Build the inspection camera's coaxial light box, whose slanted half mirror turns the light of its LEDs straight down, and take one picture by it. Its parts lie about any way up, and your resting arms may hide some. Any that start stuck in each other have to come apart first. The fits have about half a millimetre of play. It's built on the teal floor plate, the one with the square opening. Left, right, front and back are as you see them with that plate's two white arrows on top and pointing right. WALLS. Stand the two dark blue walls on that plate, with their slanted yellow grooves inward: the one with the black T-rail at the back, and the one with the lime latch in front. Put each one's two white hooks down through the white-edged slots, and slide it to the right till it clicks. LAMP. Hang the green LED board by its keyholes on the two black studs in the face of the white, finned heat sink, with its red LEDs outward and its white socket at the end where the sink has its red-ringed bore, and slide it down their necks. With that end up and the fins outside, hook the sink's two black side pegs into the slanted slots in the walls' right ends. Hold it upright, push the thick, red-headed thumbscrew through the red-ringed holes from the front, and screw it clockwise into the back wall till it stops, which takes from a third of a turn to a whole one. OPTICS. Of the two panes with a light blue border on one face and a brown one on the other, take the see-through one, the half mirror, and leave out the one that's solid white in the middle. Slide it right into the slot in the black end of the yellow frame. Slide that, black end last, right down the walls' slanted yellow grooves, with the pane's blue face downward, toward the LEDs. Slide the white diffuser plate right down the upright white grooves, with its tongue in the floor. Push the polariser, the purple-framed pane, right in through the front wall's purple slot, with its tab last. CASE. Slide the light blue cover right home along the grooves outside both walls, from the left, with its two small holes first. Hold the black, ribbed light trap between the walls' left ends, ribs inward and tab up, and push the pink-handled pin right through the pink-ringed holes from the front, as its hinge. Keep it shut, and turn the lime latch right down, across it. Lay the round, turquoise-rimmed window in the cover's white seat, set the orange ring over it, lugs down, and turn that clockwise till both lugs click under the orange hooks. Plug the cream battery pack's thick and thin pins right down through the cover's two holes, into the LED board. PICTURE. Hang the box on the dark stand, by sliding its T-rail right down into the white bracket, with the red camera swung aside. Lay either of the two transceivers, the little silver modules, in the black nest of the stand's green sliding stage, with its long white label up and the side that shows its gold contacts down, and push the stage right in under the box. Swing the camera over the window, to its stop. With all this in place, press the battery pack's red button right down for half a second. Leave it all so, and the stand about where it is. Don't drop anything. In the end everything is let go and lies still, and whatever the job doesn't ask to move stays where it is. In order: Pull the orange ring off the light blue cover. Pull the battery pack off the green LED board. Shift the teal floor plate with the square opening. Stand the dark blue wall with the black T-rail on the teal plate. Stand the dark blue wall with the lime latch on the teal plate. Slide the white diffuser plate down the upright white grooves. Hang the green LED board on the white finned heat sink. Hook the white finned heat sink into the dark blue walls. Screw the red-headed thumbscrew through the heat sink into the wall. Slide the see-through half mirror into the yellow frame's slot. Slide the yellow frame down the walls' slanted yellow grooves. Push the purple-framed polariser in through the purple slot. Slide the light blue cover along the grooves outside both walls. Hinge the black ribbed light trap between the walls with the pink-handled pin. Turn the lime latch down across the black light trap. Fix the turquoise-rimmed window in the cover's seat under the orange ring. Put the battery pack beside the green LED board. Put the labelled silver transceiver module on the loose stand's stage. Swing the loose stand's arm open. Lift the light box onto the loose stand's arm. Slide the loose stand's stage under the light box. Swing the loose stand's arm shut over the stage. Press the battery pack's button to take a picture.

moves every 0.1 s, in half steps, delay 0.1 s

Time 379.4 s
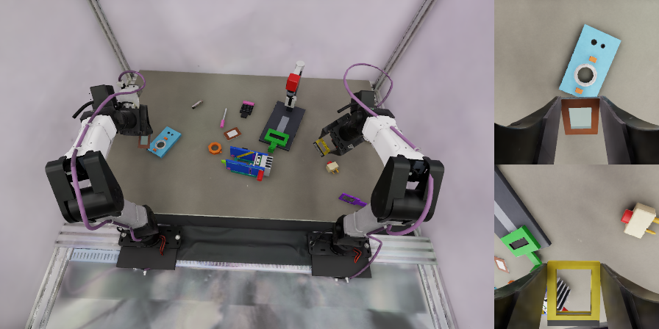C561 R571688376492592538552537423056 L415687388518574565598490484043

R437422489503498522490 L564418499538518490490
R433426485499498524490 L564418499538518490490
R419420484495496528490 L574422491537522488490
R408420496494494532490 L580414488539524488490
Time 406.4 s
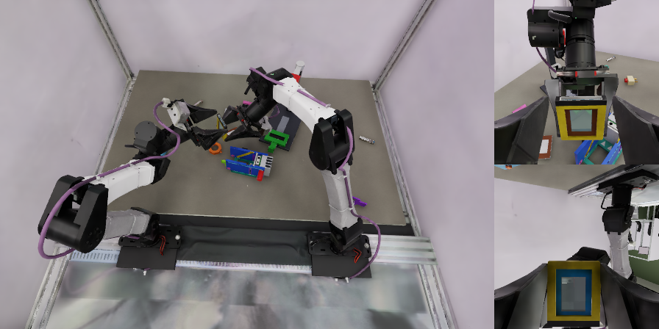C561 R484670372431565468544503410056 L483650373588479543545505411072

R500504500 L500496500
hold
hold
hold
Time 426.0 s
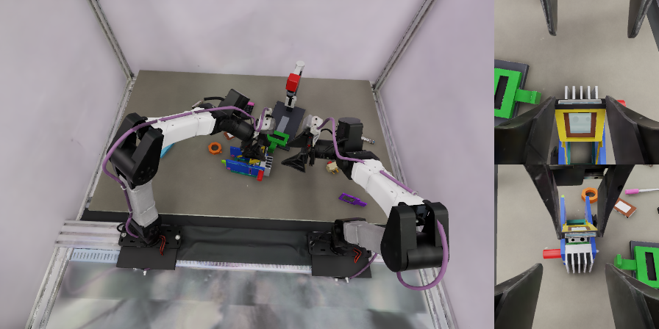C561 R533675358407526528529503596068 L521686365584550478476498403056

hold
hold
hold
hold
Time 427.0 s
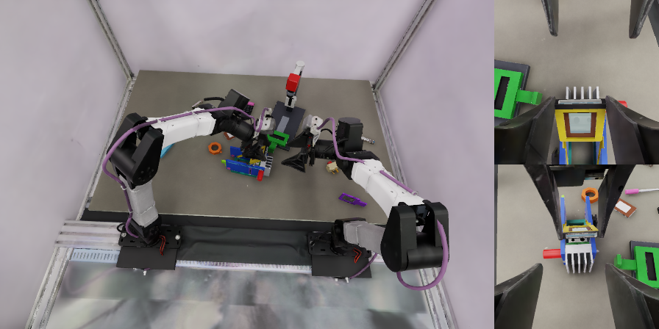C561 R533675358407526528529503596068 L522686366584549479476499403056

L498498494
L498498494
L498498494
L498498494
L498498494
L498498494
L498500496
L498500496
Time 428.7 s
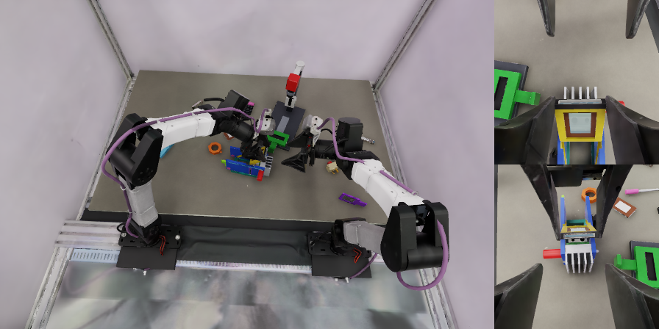C561 R533675358407526528529503596068 L521686365584549478476498403056

L498498504
L498498504
L498496506
L500496506
L500496506
L500496506
L500496506
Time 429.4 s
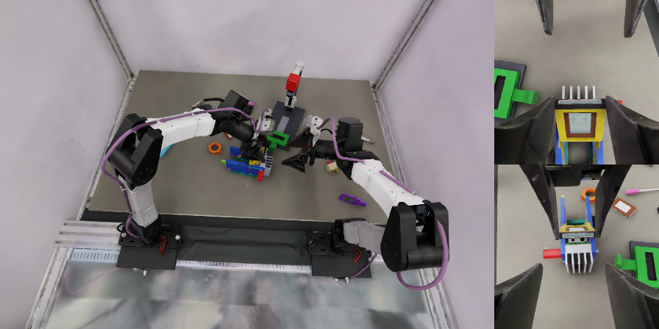C561 R533675358407526528529502596068 L521687364584550477476497403056

L502496506
L504494506
L504494506
L504494506
L504496508
L502496510
L503498512
L501500512
L501500512
L501500512
L501500512
L501500512
L500502510
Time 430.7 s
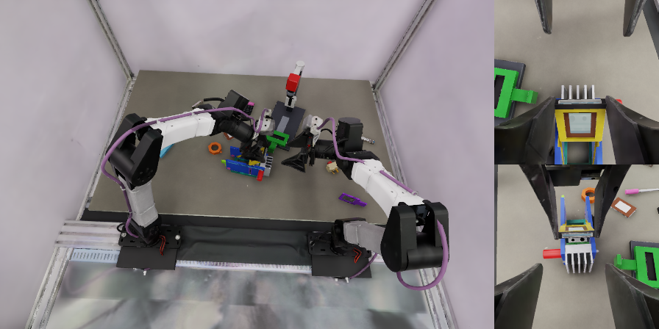C561 R533675358407526528529502596068 L521686365584550478476498403056

L500504506
L502506502
L502506500
L502506500
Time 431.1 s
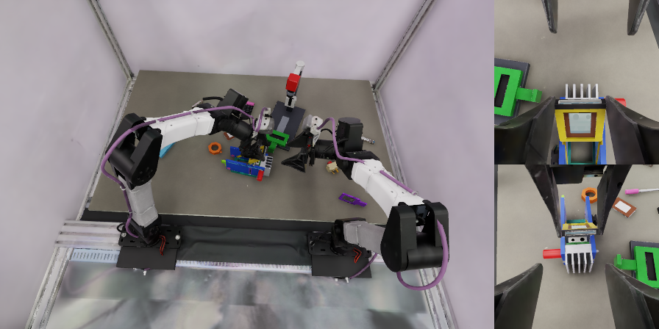C561 R533675358407526528529502596068 L521686366584550478476499403056

L502506500
L502506500
L500504500
hold
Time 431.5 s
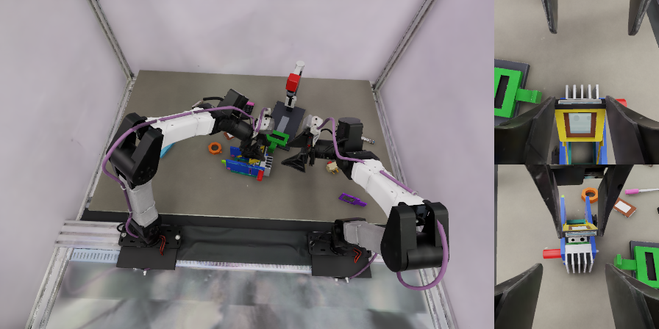C561 R533675358407526528529502596068 L521686366584549478476498403056

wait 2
L500502496
L500502494
L500504492
L500504490
L500504490
L499504488
L497506488
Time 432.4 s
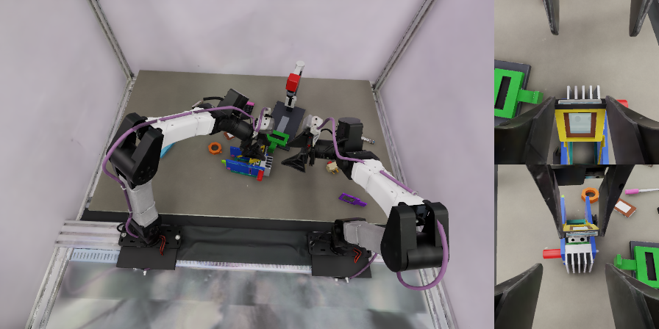C561 R533675358407526528529502596068 L521686366584549478476499403056

L497506488
L497506488
L497506488
L497506488
L498504490
L496504492
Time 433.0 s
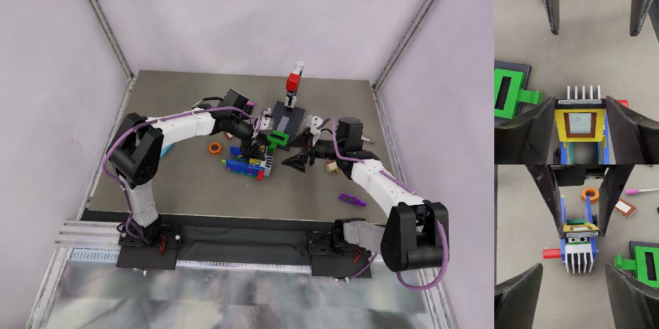C561 R533675358407526528529502596068 L521686366585549479476500403056

L496504492
L496504492
L496504492
L496504492
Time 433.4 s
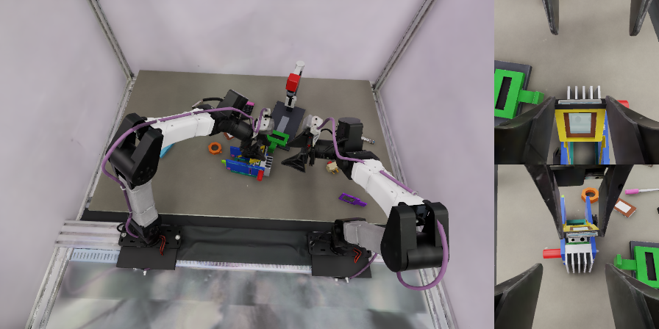C561 R533675358407526528529502596068 L521686366585548479476500403056

L496504494
L496504494
L496504496
L496504496
L496504496
L496504496
L498504496
L498504498
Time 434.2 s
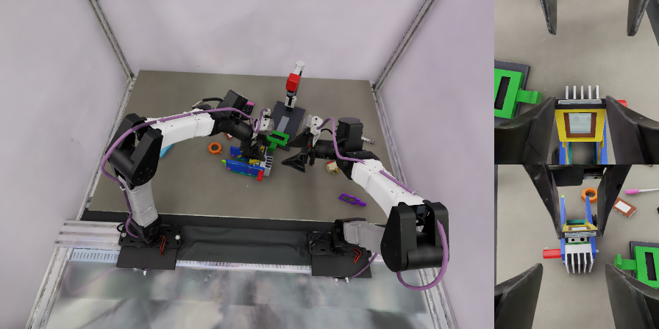C561 R533675358407526528529502596068 L521686365585549478476499403056

L498504498
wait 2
L496504500
L494506502
L494504502
L494504502
L494504502
L494506502
L494506502
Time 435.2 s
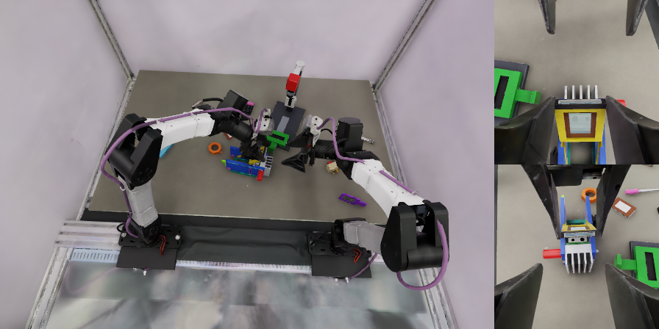C561 R533675358407526528529502596068 L520688364583551478476496403056

L502496508
L504492508504502494490
L506492506504502494490
L506492506504502494490
L506492506504502494490
L506492506504502494490
L506492506504502494490
L504492506504502494490
L500496504504504494490
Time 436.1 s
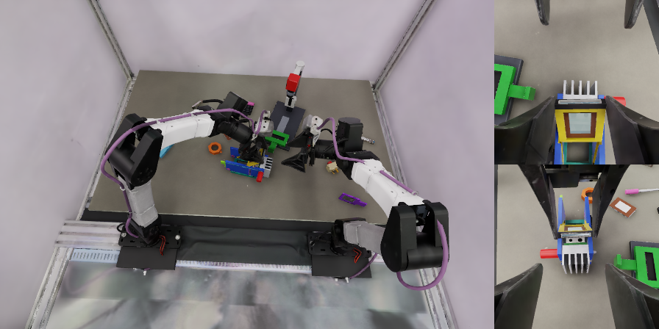C561 R533675358407526528529502596068 L520688364583551478476496403056

L494500502504506494490
L492502502504506496490
L492506502504504498490
L494508502504504502490
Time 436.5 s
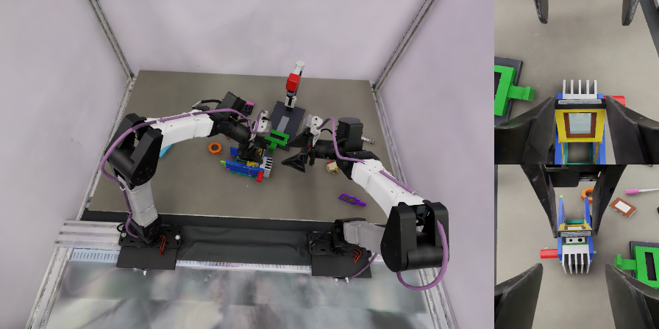C561 R533675358407526528529502596068 L519688364584549476474497403056

L494512502504502504490
L492514502504502506490
L492514502502500508490
L492514502502500506490
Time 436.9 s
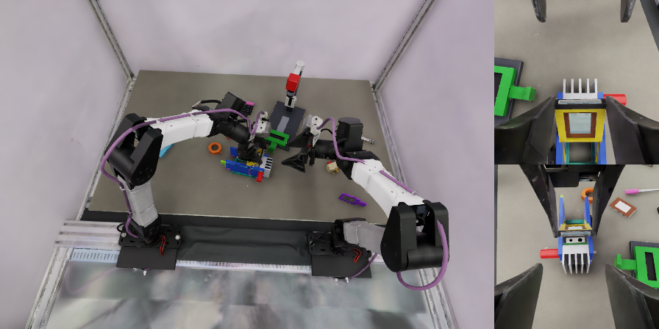C561 R533675358407526528529502596068 L519689364584549476473498404056

L494512502500500506490
L494512502500498506490
L494512502500498506490
L494512502500498506490
L494512502500498506490
L494512504500498506490
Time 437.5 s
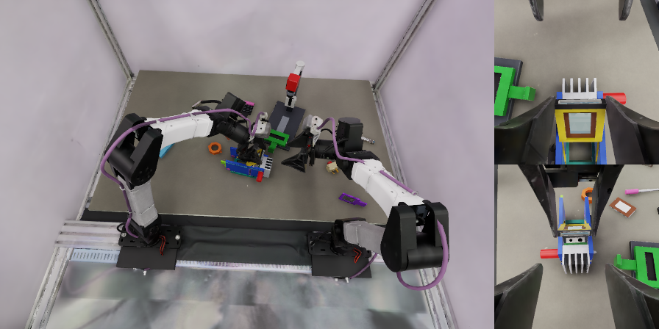C561 R533675358407526528529502596068 L518689364583550476473499404056

L496510504
L498508504
L498506504
L500504504
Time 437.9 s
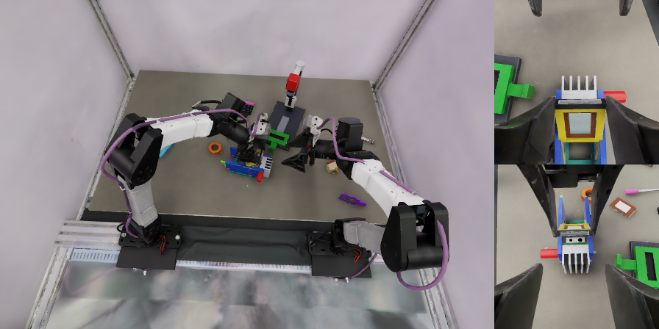C561 R533675358407526528529502596068 L518690364583551476473498404056

hold
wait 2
L502496502
L502496502
L502496500
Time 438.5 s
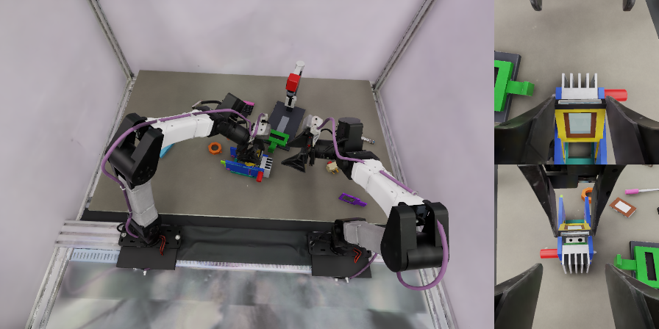C561 R533675358407526528529502596068 L517691364582552477474498404056

L502496500
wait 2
L496504502
L488510505
L482516505
L476524507
L478522503
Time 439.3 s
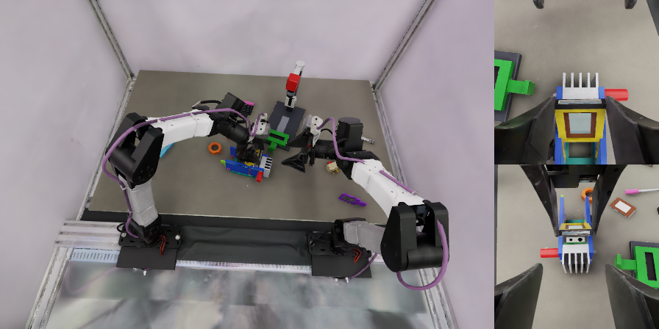C561 R533675358407526528529502596068 L517691365582552477474498403056

L478524501
L480524501
L478526501
L478528501
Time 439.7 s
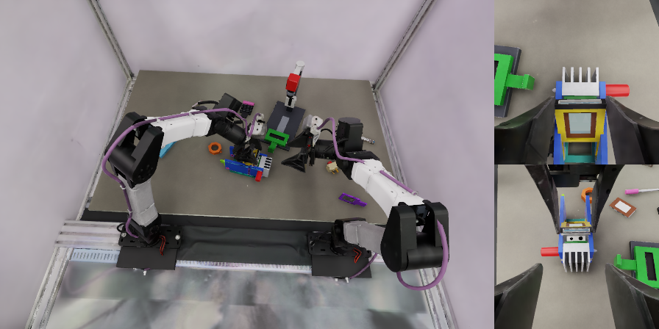C561 R533675358407526528529502596068 L515693366583551476474498404056

L478528503
L478528501
L480526501
L484522499
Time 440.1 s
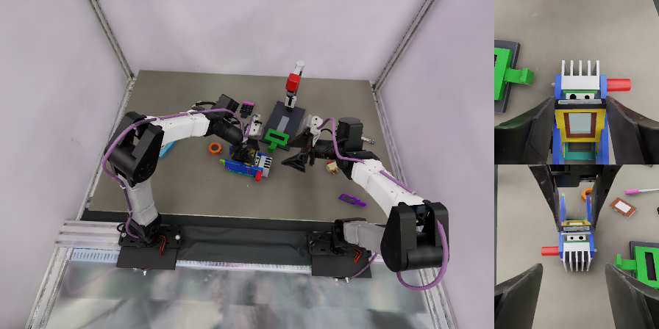C561 R533675358407526528529502596068 L512694366583551476474498404056

L488520499
L490516498
L492516496
L492516496
L492516496
L492514496
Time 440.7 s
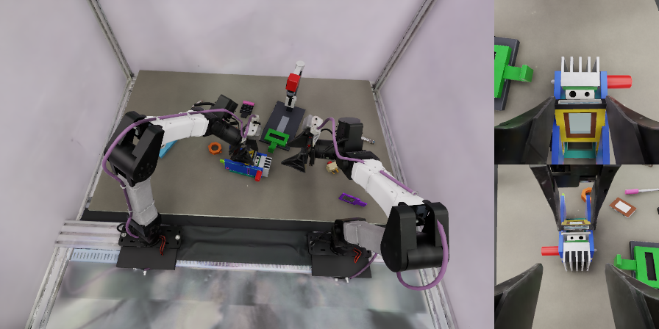C561 R533675358407526528529502596068 L512695367583551476474498404056

L496512496
L498510496
L498508496
L498508496
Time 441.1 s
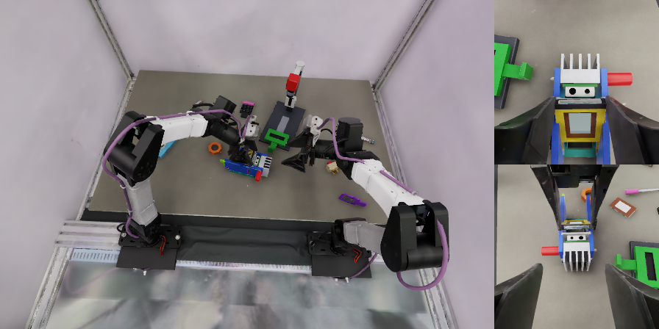C561 R533675358407526528529502596068 L511696367583550476473498404056

L500508496
L500508496
L500508496
L500508496
L500508496
L500508496
L500508496
L500502498
L502496500500502502490
L498500500
L494502500
L492506502
L490508502
L490508502
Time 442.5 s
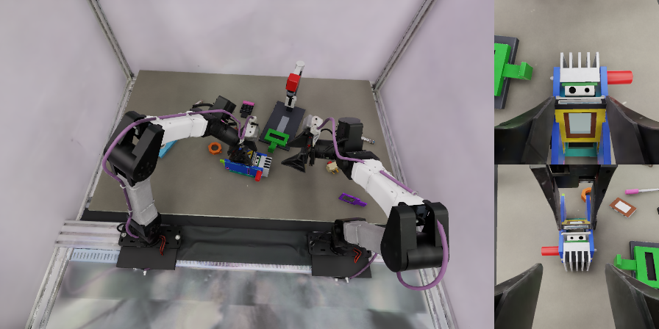C561 R533675358407526528529502596068 L511696367583550476472499404056

L492506500
L494504502
L496502500
L496502500
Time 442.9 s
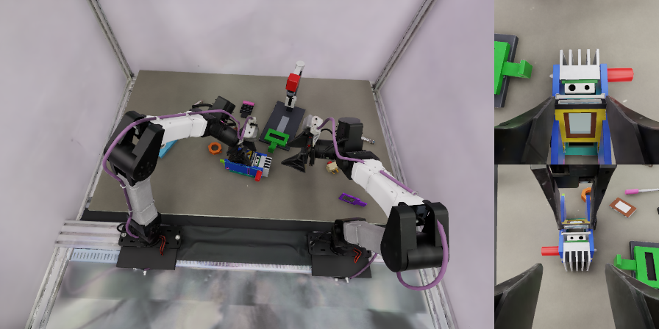C561 R533675358407526528529502596068 L510697367583550476472499404056

L496502500
L496502500
hold
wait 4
L502496500498500500514
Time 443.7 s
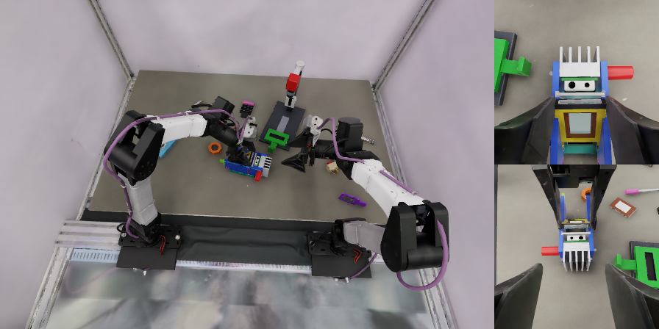C561 R533675358407526528529502596068 L509697367583551476472499404056

L502496500498500500512
L502496500498500500510
L502498502
L502498502
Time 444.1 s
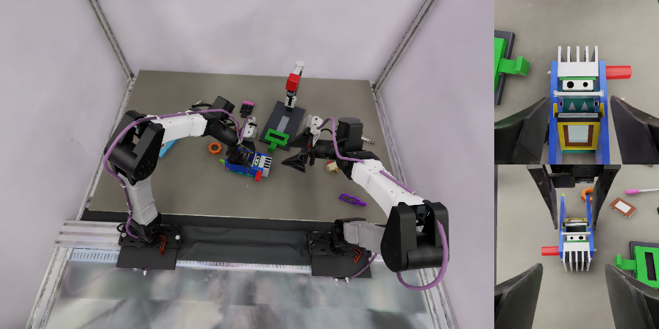C561 R533675358407526528529502596068 L509697367582551475472497404067

L502498502
L502498502
L502498502
L502498504
L502498502
L502498502
L502496502
L502496502
L502496502
hold
L502496502
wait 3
R514516503494510490472
R528530509487520479472
R544544506480526467479 L502478502
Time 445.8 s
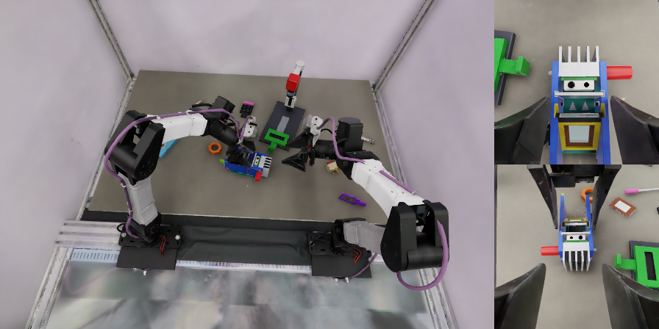C561 R534677359409528529531503595042 L509697367582551475472498404067

R556550501478530459500 L502460500
R566556491474528453500 L502448498500498506500
R573562479472528451500 L500446490497494512500
R578560466469524447500 L497460478493488522500
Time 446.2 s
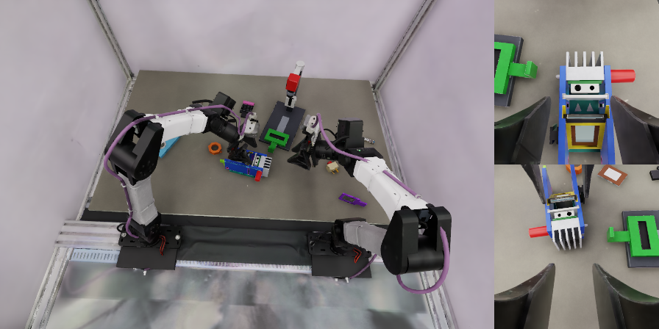C561 R540682359420547537544505590041 L510693369582552476473498404067

R582558456469520447500 L497472470490482533500
R584552446467516445500 L498480462490476539500
R585546440467512445500 L498482462492472542500
R585548434465510444500 L490482464494466544500
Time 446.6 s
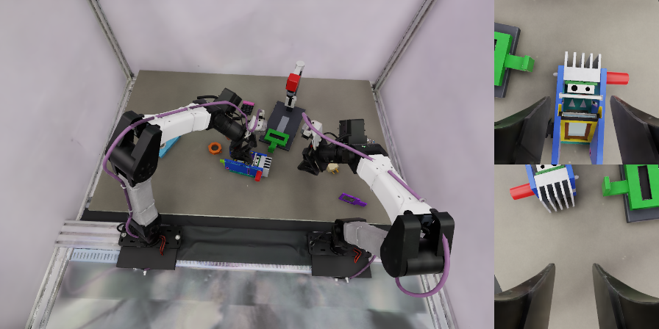C561 R550688355436568536552504585041 L511692366575563480482490402067

R585548434465506444500 L487478471496462544500
R581554438465504444500 L485472475500458544500
R577560444465500444500 L483468475502454542500
R574562450463498444500 L479464475506452540500
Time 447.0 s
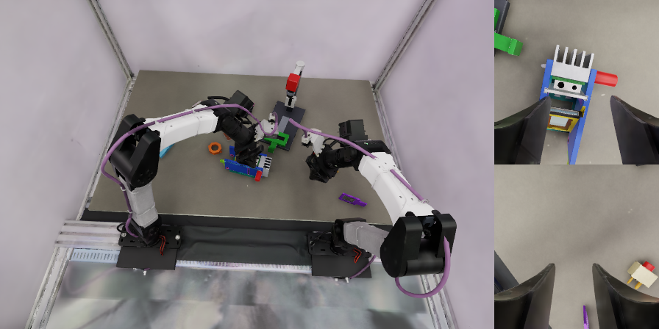C561 R560694348456585528556502583041 L511692363562578489500486401067

R574560452463494444500 L477462477508450538500
R572552453465490444500 L475456479512448535500
R572542455467488445500 L475452483515446531500
R574534454469486443500 L471450483519446529500
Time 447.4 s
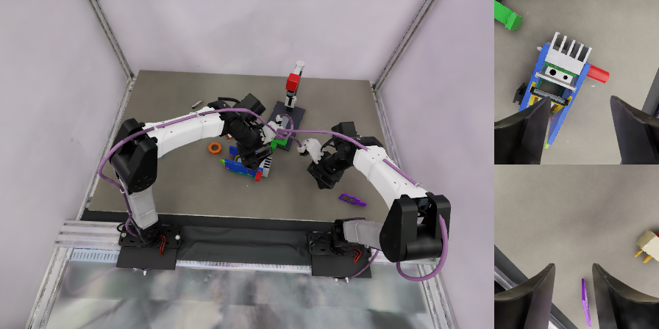C561 R569702343477596513555501584041 L510689359548588503523491403067

R574530452467486443500 L469446483523444525500
R574522452467484443500 L471448485527444521500
R576518452467482443500 L471452485529444517500
R576510452465480444500 L473462485533444512500
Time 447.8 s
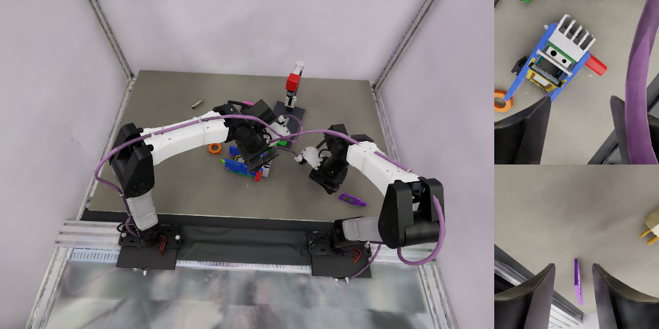C561 R577706341499600502550498586041 L509685356534592520544503410067

R576504454465478444500 L473468487534442508500
R558500457470482457500 L475470489538442504500
R542496464477486469500 L471472489540444502500
R529494469483490481500 L467474490542444498500
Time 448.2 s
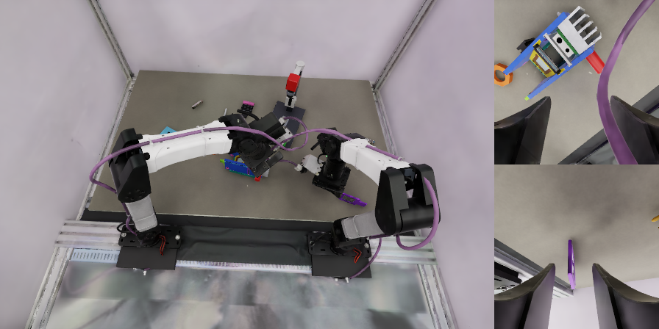C561 R584707338517598494544497590041 L509683352524589539562517423067

R521496471485492487500 L468474492546446494500
R517498471485494489500 L470468493548448490500
R515498471483494489500 L474462497549450486500
R513500471486496491500 L478454499551452480500
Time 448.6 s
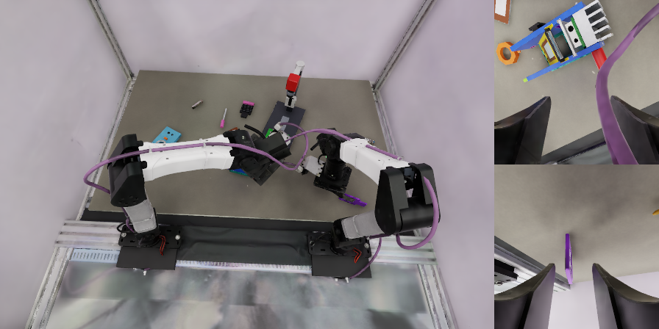C561 R585706338521598493543497590041 L507682349515581557576527441067

R509502478488496495500 L476452501553454475500
R507502484492498496500 L476450501553458473500
R504502490 L478446501551464472500
R502504494 L480448505545468474500
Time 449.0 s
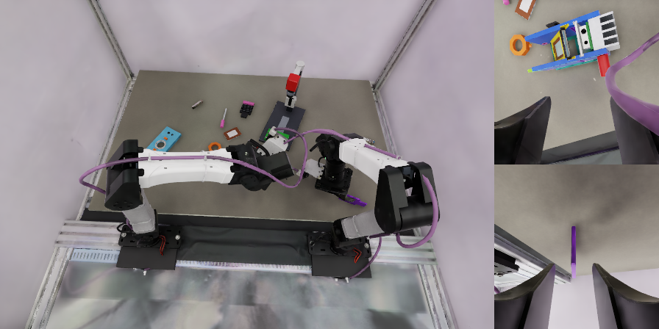C561 R586706335524596489541501591041 L507678346511566574587529461067

R500504496 L482450507541474474500
L482452507539476476500
L480454503537480478500
R498500504 L482454501537482478500
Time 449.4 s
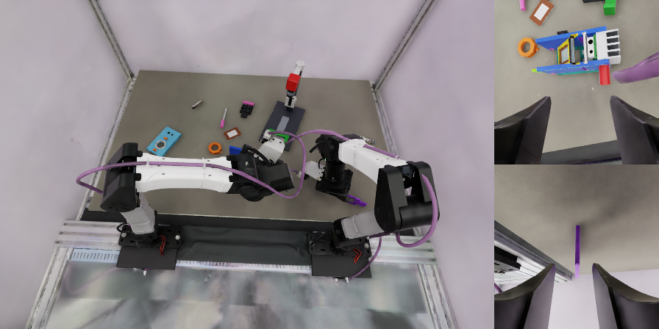C561 R587706334524596488541502591041 L507676345510557582592525471067

R498500504 L480458503529486483500
R498500504 L478464507523488487500
R498500504 L478468509520492491500
R498500504 L478472509518494495500
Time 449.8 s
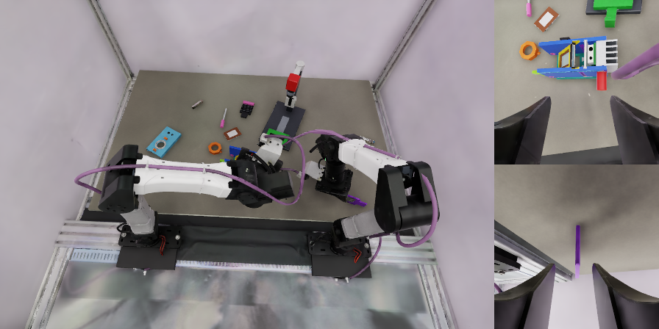C561 R587706334524596488541502591041 L507674345509551585595522477067

R498500504 L480474507516496497500
R498500504 L482474507516496497500
R498500504 L484476505514496495500
R498500504 L490480504510496498500
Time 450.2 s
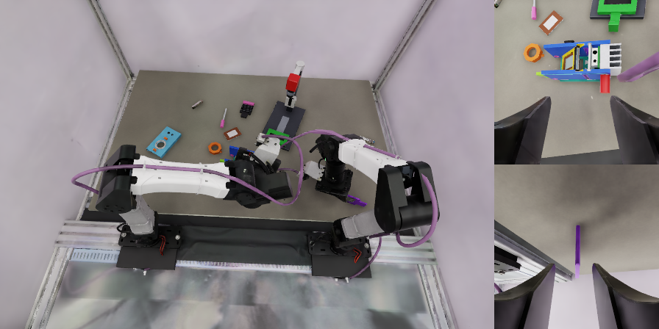C561 R587706334524596488541502591041 L505671345509547588595521479067

R498500504 L494490504506498500500
R498500504
R498500504
L500504500
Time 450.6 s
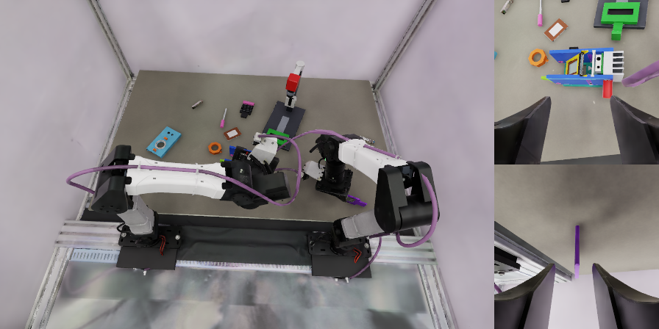C561 R586706335524596488541501591041 L504670346509545589596521480067

L500504498
L500506498
L500506498
L500504498
L500504498
L500504498
L500504498
R500516502 L500504500498500502473
R502530502 L500504500498500502473
R502542502 L502504498500500502480
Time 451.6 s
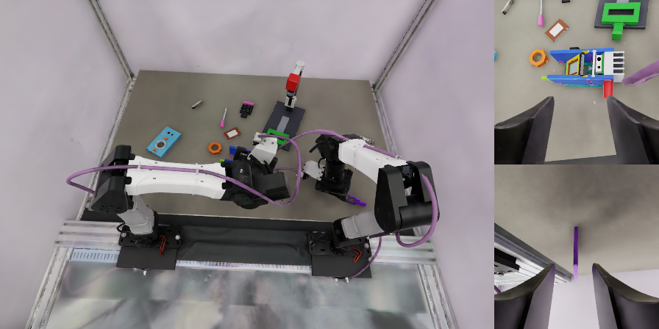C561 R586707336524597489541500591041 L504670346508545589596521480042

R504544496 L502504500
R504536494 L504504500
R504528496 L504502500
R504526496 L504502500
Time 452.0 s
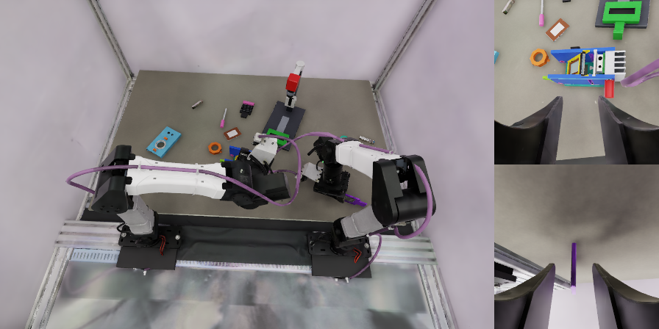C561 R586712336524597489541500591041 L504670346508545589596522480040

R504526494
R504528492
R504526490
R504524490
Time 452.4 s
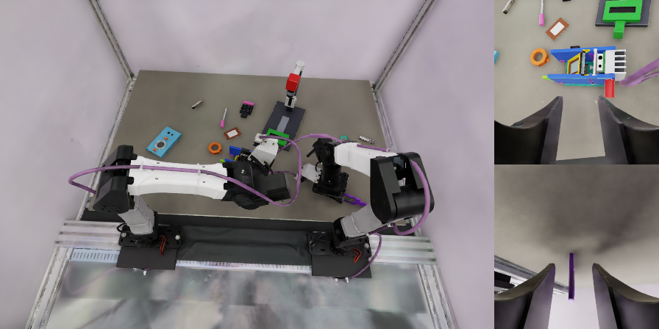C561 R586715336524597490541500591041 L504671346508545589595523480040

R504518490
R504512490
R506510490
R505508488
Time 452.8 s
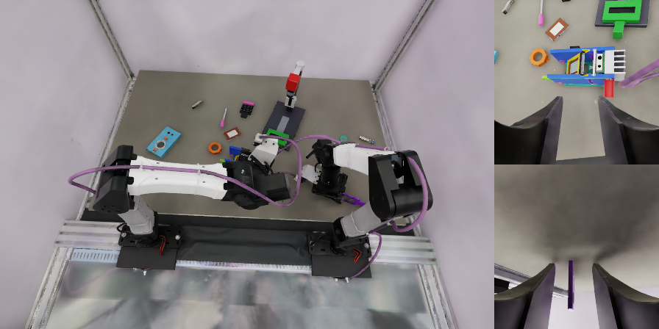C561 R586716337523597490541499591041 L504671346508545589595522480040

R505508488
R505508486
R505506488
R504504492
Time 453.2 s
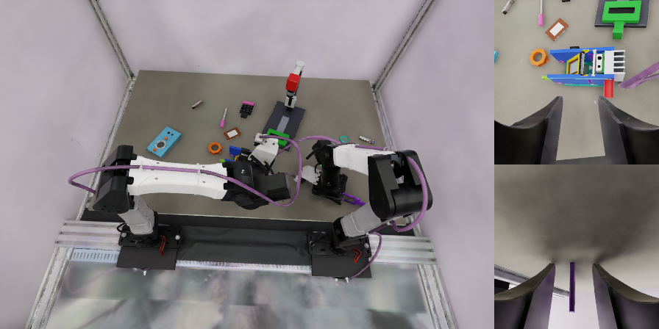C561 R586717335524597489540501592041 L504671346508545589595522480040

hold
hold
hold
R500500500502500500460
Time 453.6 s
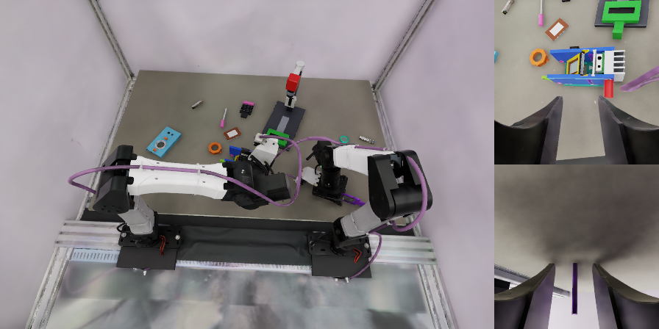C561 R586717335524596489540501592041 L504671346508545589596522480040

R500500500502500500460
R500500500500500500473
hold
hold
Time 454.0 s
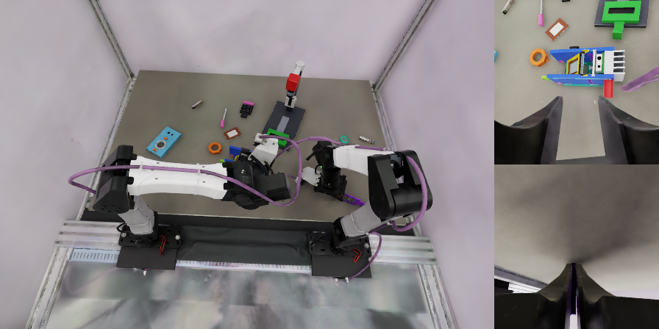C561 R587718335524596489540500592005 L504671346508545589596522480040

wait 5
R498480500
R498460502
R485446513506508502497
R473436531512516501497
R454436548518528503497
R438442551518538505497
